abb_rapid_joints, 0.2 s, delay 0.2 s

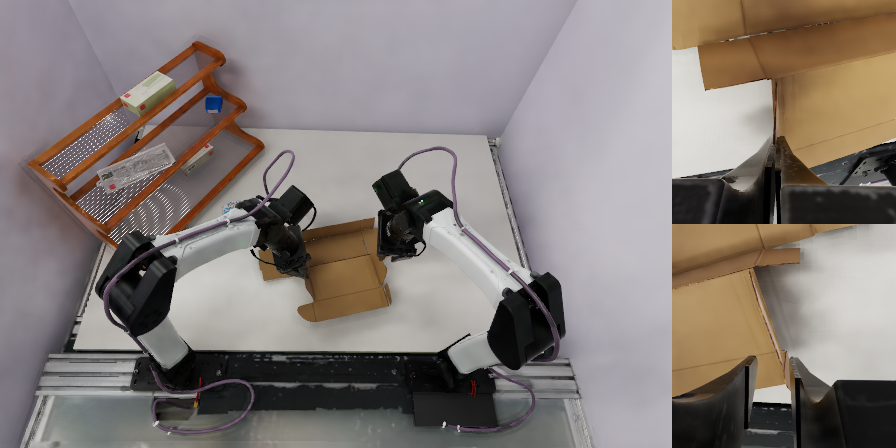R joints 31 83 69 -58 5 32, 245 -157 133, 30 7 -95, -3 -100 -8, 26. L joints -41 95 67 -45 8 -58, 217 35 86, 11 -31 -94, 24 -91 33, 1. Camera -184 1 969, 52 -4 -85, 0 -100 5
T_ROB_R: MoveAbsJ [30.5,83.3,68.8,-58.2,5.3,31.8], vmax, fine, tool0;
T_ROB_R: g_MoveTo 25.9;
T_ROB_L: MoveAbsJ [-41.4,95.5,67.3,-44.8,8.3,-57.7], vmax, fine, tool0;
T_ROB_L: g_MoveTo 1.4;

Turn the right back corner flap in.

T_ROB_R: MoveAbsJ [24.5,90.5,75.9,-64.7,1.4,49.0], vmax, fine, tool0;
T_ROB_R: g_MoveTo 26.6;
T_ROB_L: g_MoveTo 0.0;
